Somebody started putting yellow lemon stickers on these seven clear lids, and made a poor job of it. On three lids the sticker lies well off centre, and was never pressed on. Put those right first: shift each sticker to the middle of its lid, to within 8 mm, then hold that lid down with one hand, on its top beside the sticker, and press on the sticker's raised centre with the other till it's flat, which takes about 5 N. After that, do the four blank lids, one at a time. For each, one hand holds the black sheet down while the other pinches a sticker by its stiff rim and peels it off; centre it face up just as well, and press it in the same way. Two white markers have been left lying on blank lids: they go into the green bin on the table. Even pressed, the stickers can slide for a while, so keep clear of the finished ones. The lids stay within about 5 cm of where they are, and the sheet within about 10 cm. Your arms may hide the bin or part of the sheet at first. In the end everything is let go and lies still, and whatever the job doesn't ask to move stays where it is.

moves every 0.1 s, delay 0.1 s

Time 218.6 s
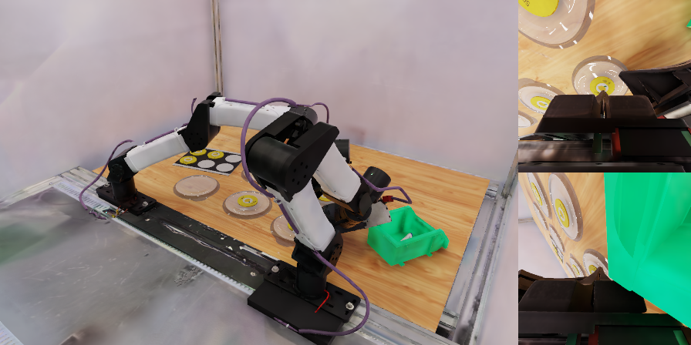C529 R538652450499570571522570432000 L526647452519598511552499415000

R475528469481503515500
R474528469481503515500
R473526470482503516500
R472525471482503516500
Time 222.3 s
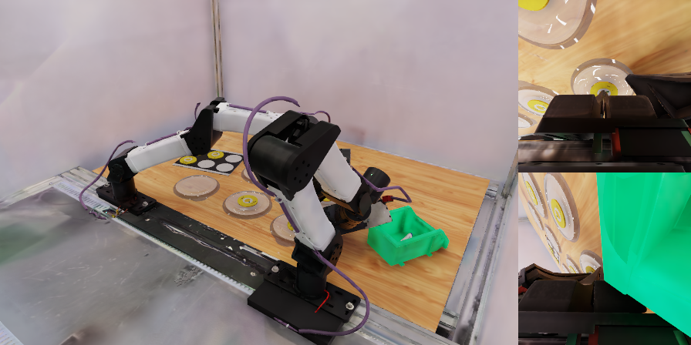C529 R539653449500572570524567430000 L525652453515598512552503415000

R472523471484504518500 L500507503
R471523471484504517500 L500506503
R472524471483504517500 L500506503
R472524471483504517500 L500506503
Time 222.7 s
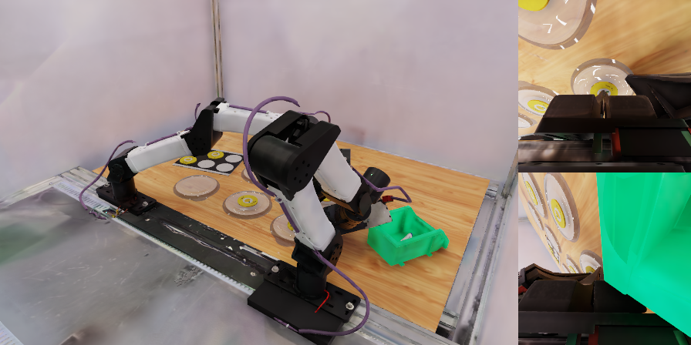C529 R539653449500572569524567430000 L525652453515598512552503415000

R472524471483504517500 L498511503501500503500
R471523472484504518500 L496515503501500504500
R471523471484504518500 L494518503502500505500
R471523471484504518500 L494518503502500504500
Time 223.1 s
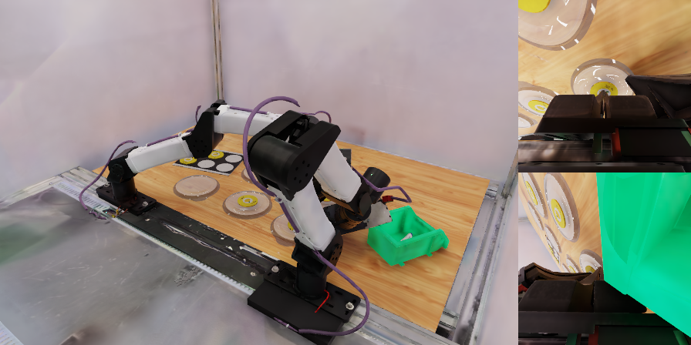C529 R539653449500572569525567430000 L525652453514598512552503415000

R471524471483504517500 L493521503502500505500
R472524471483504517500 L492523504502500506500
R472524471483504517500 L491526504502500507500
R472523471484504518500 L489529504502500507500
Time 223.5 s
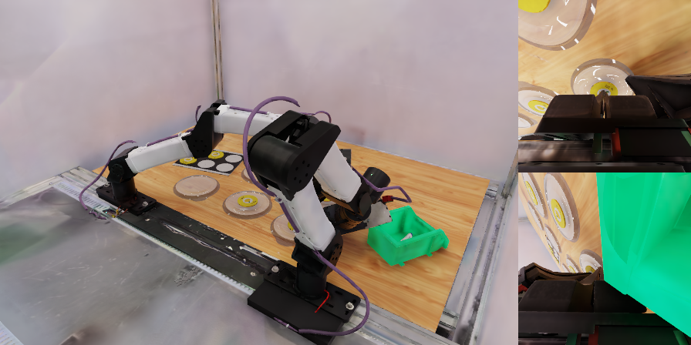C529 R539653449500572569525567430000 L525652453514598512552503415000

R471523471484504518500 L489530504502500508500
R471523472484504518500 L489530504502500508500
R472524471483504517500 L489530504503500508500
R472524471483504517500 L489530504503500508500
R472524471483504517500 L489530504503500508500
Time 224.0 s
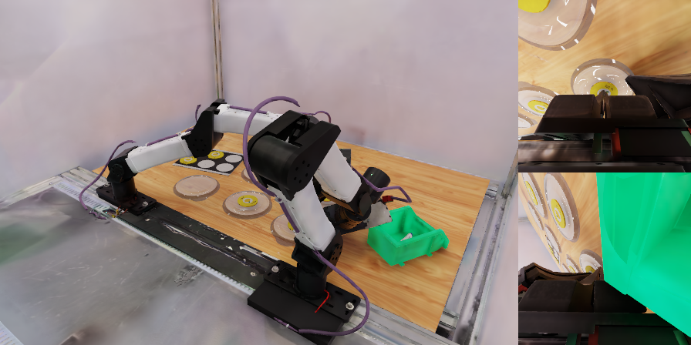C529 R539653449500572569525567430000 L525652453514598512552503415000

R471523471484504517500 L489530504502500508500
R471523471484504518500 L489530504502500508500
R471523472484504518500 L489530504503500508500
R471524471484504518500 L489530504503500508500
R472524471483504517500 L494516503501500504500
R472524471483504517500 L499503502500500501500
R480517480488503512500 L503490500499500497500
R488509489494501507500 L508478499499500494500
R494497494497501504500 L510468498498500490500
R499485499500500501500 L513459497497500487500
R498476498 L510463497497500489500
R500466500 L511462496497500489500
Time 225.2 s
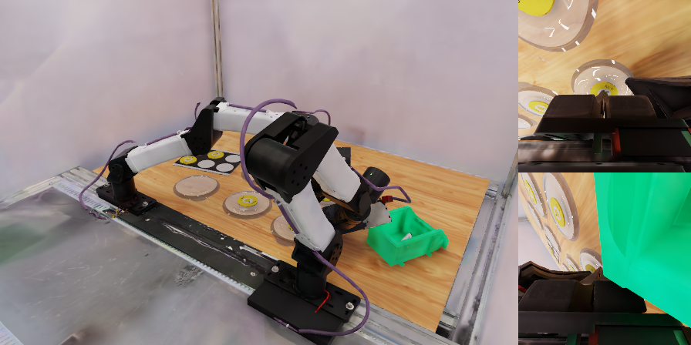C529 R538652449500572569524567430000 L526651454516598512552502415000

R501471501 L511466496497500490500
R499483499 L508472497498500492500
R496497496497500503500 L507473497498500493500
R496499496497500503500 L507473496498500493500
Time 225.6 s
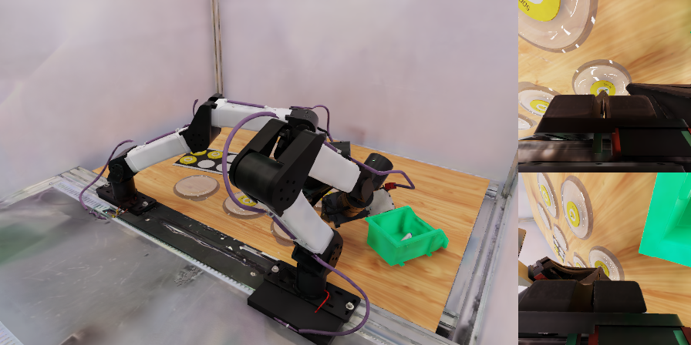C529 R539645449501572570525568431000 L527649454519598511553500415000

R499497499 L506474496498500493500
R500497500 L506476497498500494500
R500496502498499499500 L502484497498499495500
R499496503498497498500 L497497497497498497500
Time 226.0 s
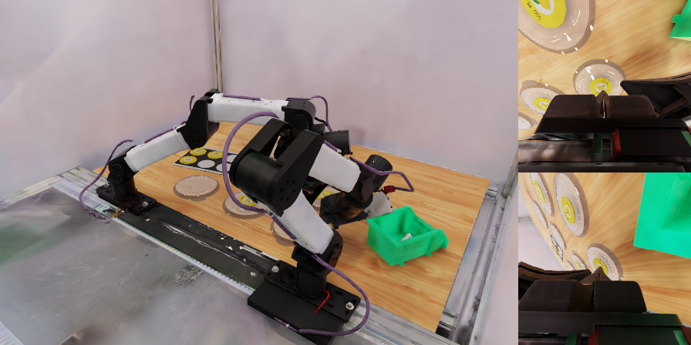C529 R538645448499573568523566429000 L529642453525596510552495415000

R495498505494494495500 L490509498495493496500
R491500505490490493500 L486513497491489493500
R488501506487487491500 L488512495488485487500
R490501506486487489500 L496506492485483481500
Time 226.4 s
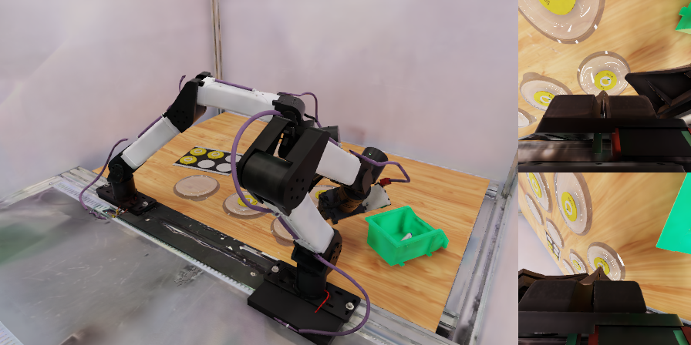C529 R536644450497576564530562428000 L522642454526596509556492417000

R491503504485487488500 L501505491483482479500
R491505503484487487500 L502507491483481479500
R492504503484487486500 L500509492482481480500
R492504503484486486500 L498510492482480481500
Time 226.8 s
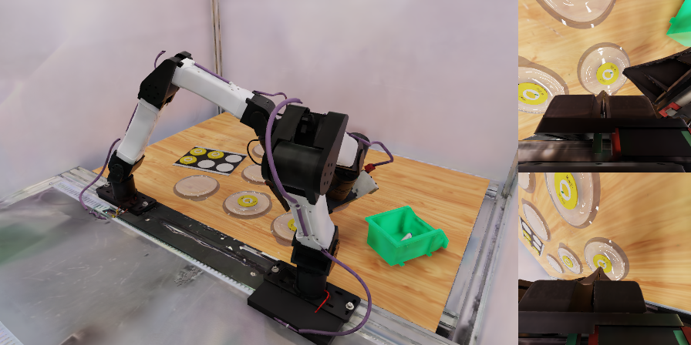C529 R532644453495585552546548425000 L516641454541591503565473428000

R493504502484486486500 L497508492482481481500
R493504501484486486500 L497506492482481480500
R493505500484486486500 L497506492483481481500
R494506499485486487500 L497505493484482482500
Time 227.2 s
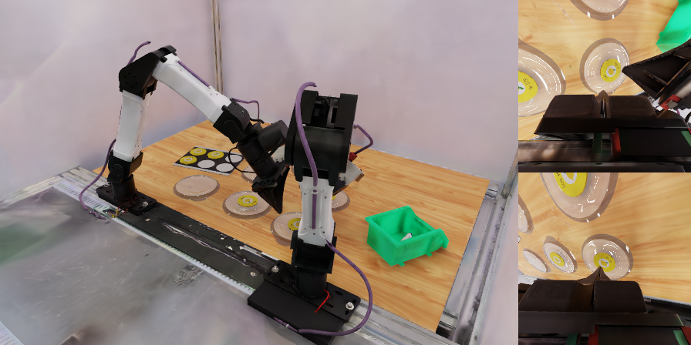C529 R528644455498592539561532427000 L511643454555584499570454445000

R497506498487489489500 L501504493487485485500
R499507497489491490500 L501504492489488487500
R499507497491492491500 L500505493490490489500
R498507498491491491500 L497507494491490491500
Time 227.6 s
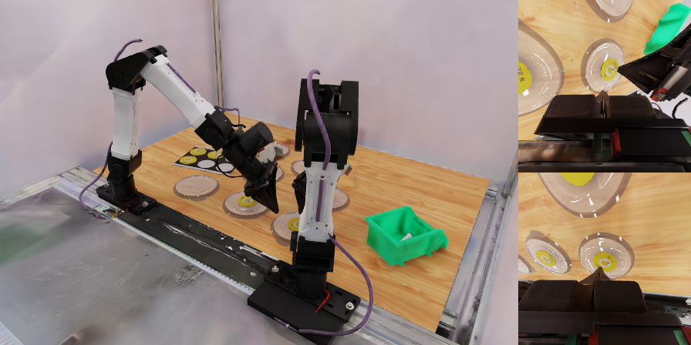C529 R526646456502596528570519431000 L509642454566575499569439461000

R498507498492491492500 L494509495492491492500
R499506499492492492500 L495508494493491493500
R499506499493492492500 L495508495493492493500
R500504498495494494500 L497508495495494495500
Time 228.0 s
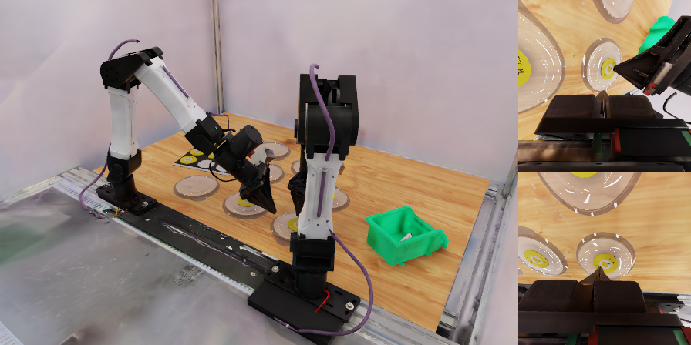C529 R524648457505598521575510435000 L508642454572569499566431470000

R502502497496495495500 L498509496497496497500
R503501496498497496500 L499509496498497499500
R503500496498497496500 L498511496
R503501497498497497500 L496512496
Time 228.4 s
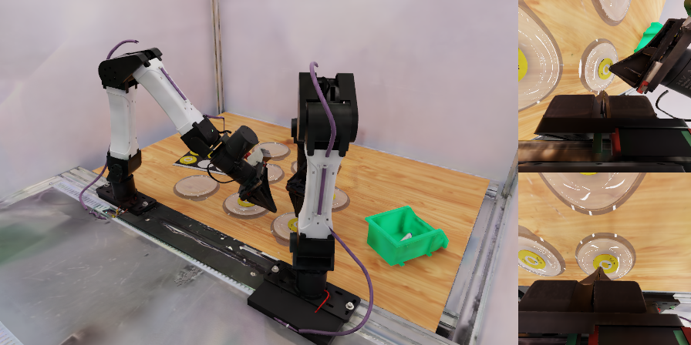C529 R524649457506598519577507437000 L508641454575566500564427475000

R502501497498497497500 L496513496
R502501497499497498500 L496513497
R501500498 L497512499
L498511500
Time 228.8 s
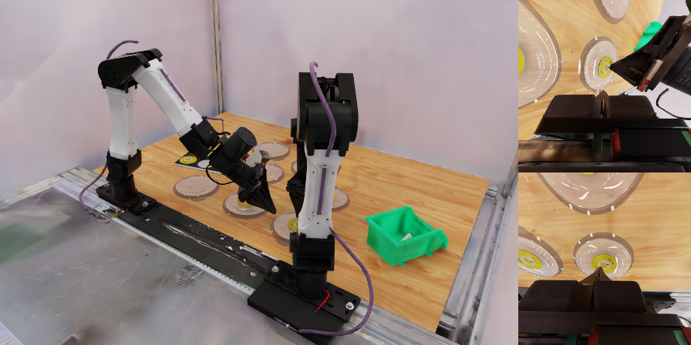C529 R525649456508598518578505438000 L508641453576565500563427476000

L498510501
L498507500
L499502500
hold
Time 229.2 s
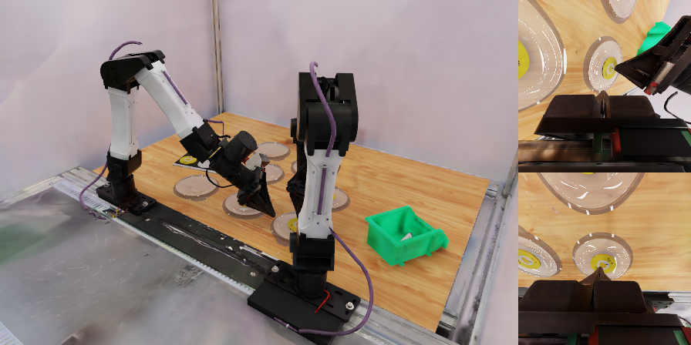C529 R525649456508598518579504439000 L507644453574567500565428476000

hold
L502500500500501499500
L505501501
R500500501 L509502501499501497500
L512503502499501496500
L515501503499501495500
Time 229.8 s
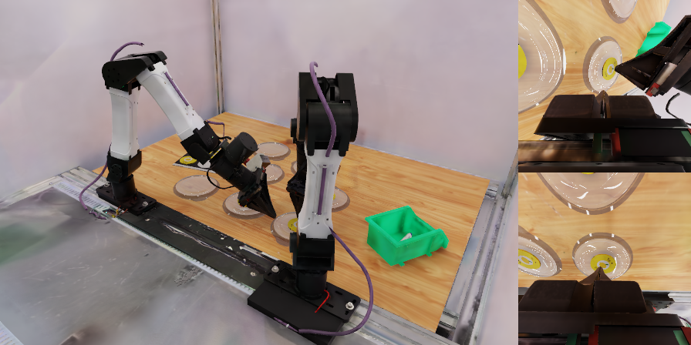C529 R525649456508598518579504439000 L508645453575566500564427476000

R500500502 L515499503499501494500
R500500502 L512496503499501495500
R500500502 L510494503499501496500
R500500502 L507494503
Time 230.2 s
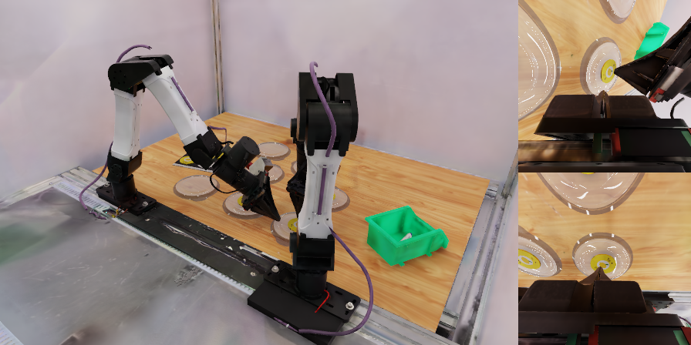C529 R525649456508598518579504439000 L511646452577564500562425477000

R500500502 L505495503
R500500502 L503500503500502500500
R500500502 L502505504501502501500
R500500502 L501511503501502503500
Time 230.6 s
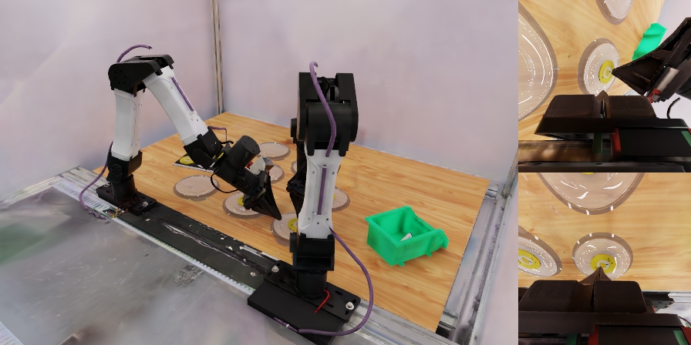C529 R525649456508598518579504439000 L511646452578563500561424478000

R500500502 L499516502502502504500
L498518502502502505500
L498518502502502505500
L496515503502502505500
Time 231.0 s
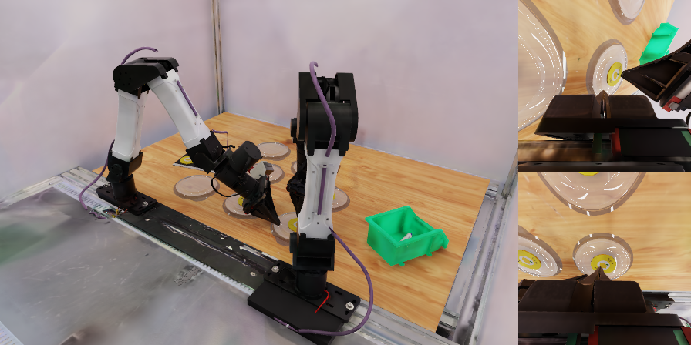C529 R525649456508598518579504439000 L510651453575566500564427477000

L495513503502502505500
L492514504502502506500
L490517505503502507500
L488519505503502508500
L486521506504502509500
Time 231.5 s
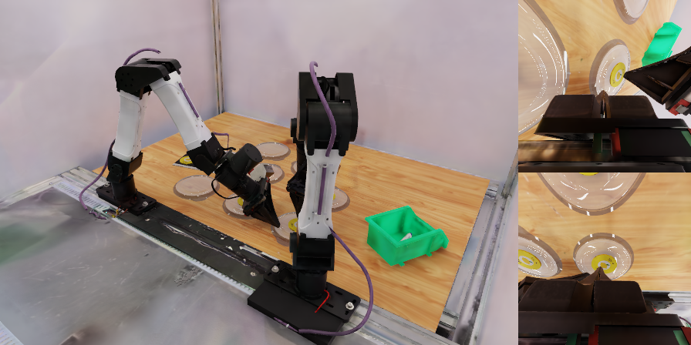C529 R525649456508598518579504439000 L510652453575566500565427477000

L484524506504502511500
L483525507504502511500
L483525507504502511500
L483525507504502511500
L483525507504502511500
L483525507504502511500
L483524507504502511500
L483524506505502511500
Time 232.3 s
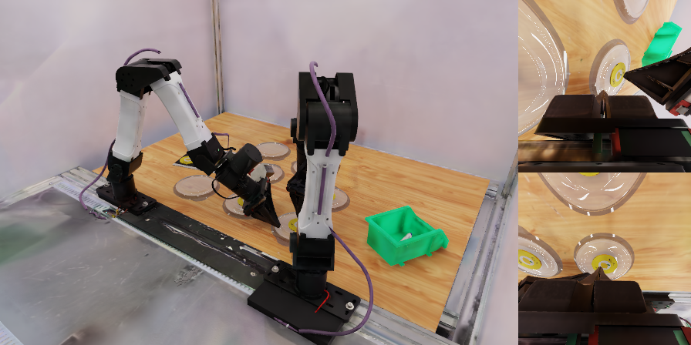C529 R525649457508598518579505439000 L511652453575566500565427477000

L483524506505502511500
L483524507505502511500
R502504499497500499500 L483524507505502511500
R504508499495500499500 L483524507505502511500
R504513496493500500500 L483524506505502511500
R503514493492500500500 L483524507505501511500
R502512492493500500500 L483524507505501511500
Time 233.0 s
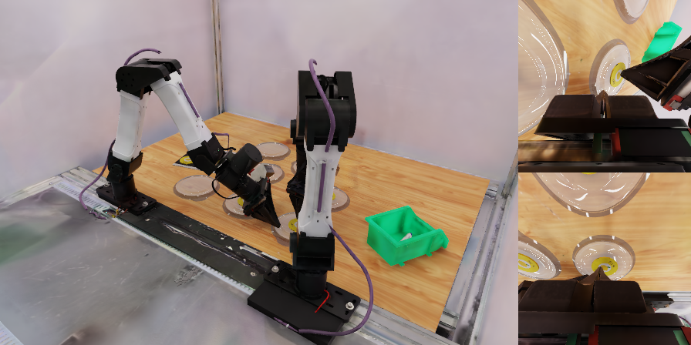C529 R525651457508599514579502439000 L511652453575566500564427477000

R502510493494501499500 L483524507505501511500
R503508493495501499500 L483524507505501511500
R503506494497501499500 L483524507505501511500
R503506494 L483524507505501511500
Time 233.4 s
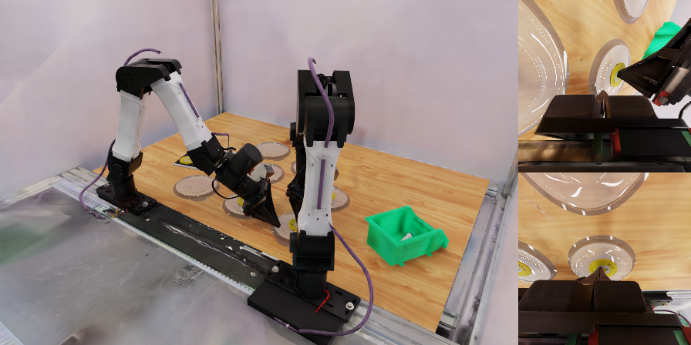C529 R525653456508599509579500439000 L511652453575566500564427477000

R503506494 L483524507505502511500
R503506494 L483524507505501511500
R503506494 L483524507505501511500
R503506494 L483524507505501511500
R503506494 L483524507505501511500
R502506494 L483524507505501511500
R503507493497501499500 L483524507505501511500
R503509492496501499500 L483524506505502511500
R503510490496501499500 L483524507505501511500
R503512489495501499500 L483524507505501511500
R503512489495501499500 L483524507505501511500
R503511490495501499500 L483524507505501511500
R503511490495501499500 L483524506505502511500
R503511490495501499500 L483524507505502511500
R503511489496501499500 L483524507505501511500
R503511489496501498500 L483524506505501511500
R504511490496501498500 L483524507505501511500
R504511490496501498500 L483524507505501511500
R503505494498501499500 L483524507505501511500
R502498498501500499500 L483524507505501511500
R501491504504500500500 L490514505503501507500
R500484510507500501500 L496504503502501503500
R499478514509500501500 L504492500500501498500
R498473517511500502500 L511481498498500494500
R498475515509500502500 L516472497497500490500
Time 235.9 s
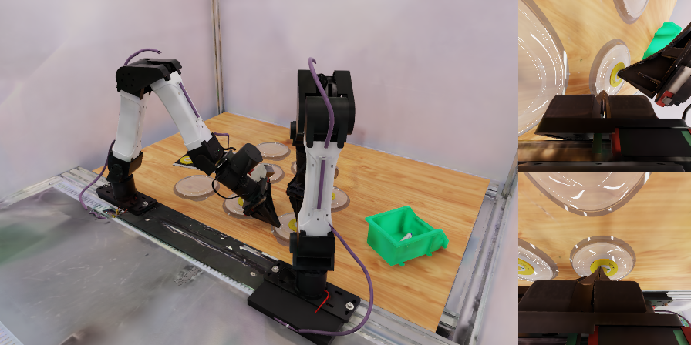C529 R525652457507599512579501439000 L511652453575566500564427477000

R499482509506500501500 L521463495496500487500
R499488503503500501500 L521464496496500487500
R499491500 L519466496496500489500
R499491500 L517469496497500490500
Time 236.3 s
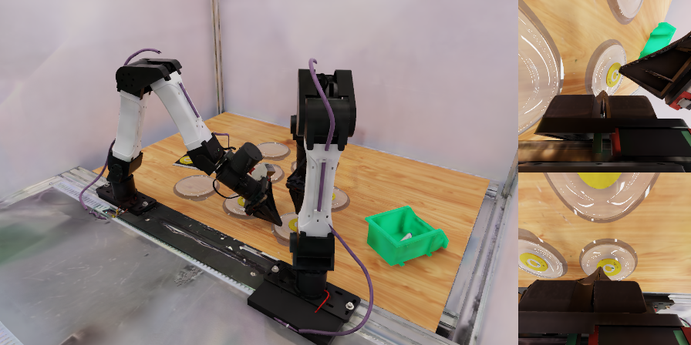C529 R524649460507598517579505439000 L512651453577564499562425477000

R499492500 L515471497497500491500
R500492500 L515471497497500491500
R500494501 L515471497497500491500
R500496500 L514473497497500492500
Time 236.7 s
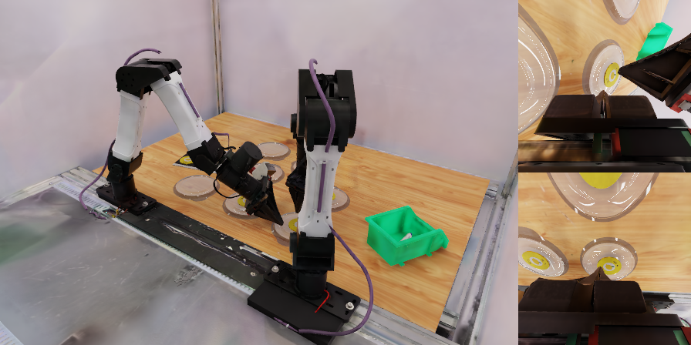C529 R524647460506598518579506440000 L513650452578563499561424478000

L510478498498500494500
R499496501 L503483504499501498514
R497491504501499500500 L495490510501502502506
R492485513503498501500 L484495523503503506507
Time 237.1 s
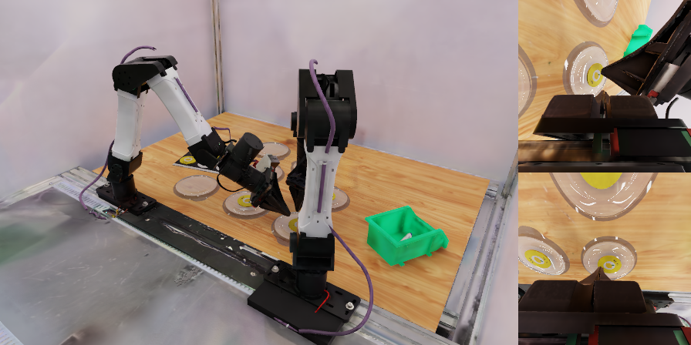C529 R524646460506598518579507440000 L517641452583556497555419480005

R486482519505497501500 L475499532506505510500
R483482520505497501500 L470506533507506512500
R478489523506496501500 L462517534508508516507
R476496525506496501500 L456527532508509519507
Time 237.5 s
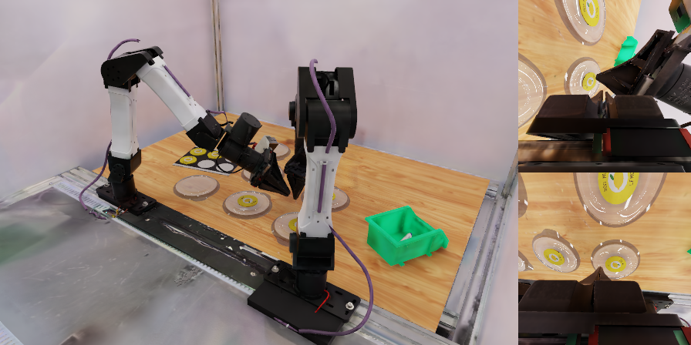C529 R522639467505597525581511442000 L516632462584554498553418479007

R474501528506496502500 L452531532508510521505
R481504524504498501500 L459530521506508518500
R480504529506498502500 L460528520506509517507
R479504532507498502500 L458528521506510518507
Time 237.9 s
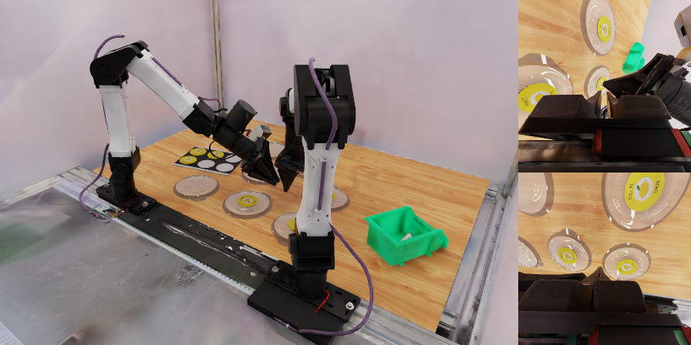C529 R517638472503596529584514447000 L509631474579561499559424472013

R475504537509496502500 L454528528506510519505
R479505530508497501500 L461526523504508517500
R478504531508497502500 L460524520504509517507
R477503533509497502500 L459525518504510518507
